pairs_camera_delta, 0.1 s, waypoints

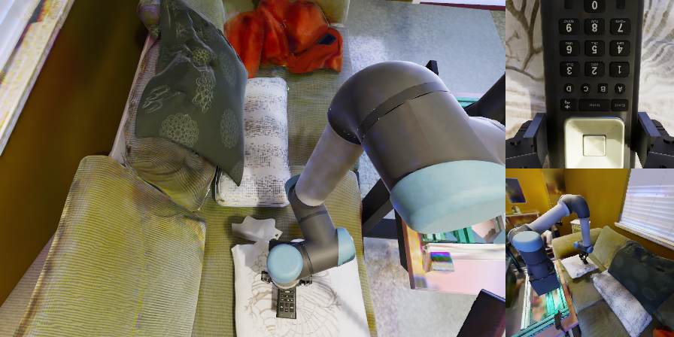R 99 327 934, 12 45 88, 99 2 -14, 50. Camera 1154, 0 -45 -89

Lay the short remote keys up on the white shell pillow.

position x=+3 y=+10 z=+0 rotation rx=-0.1 ry=+0.1 rz=-0.1 grip=-40
